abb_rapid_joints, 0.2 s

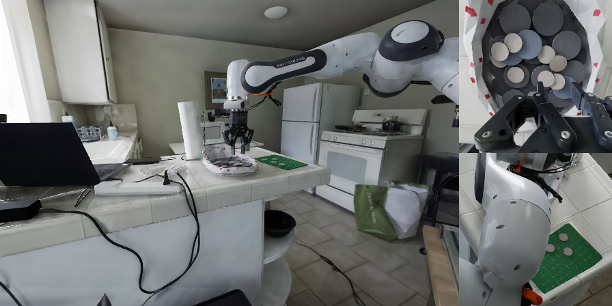R joints -25 46 49 -71 -34 103 -137, 727 88 73, 1 0 -100, -37 -93 -1, 42. Camera 230 694 237, 65 -73 -21, -75 -67 -2
MoveAbsJ [-24.6,45.8,49.0,-71.3,-34.0,103.3,-136.6], vmax, fine, tool0;
g_MoveTo 41.8;

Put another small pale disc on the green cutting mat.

MoveAbsJ [-16.9,51.4,47.0,-60.8,-35.4,99.1,-135.7], vmax, fine, tool0;
g_MoveTo 41.2;
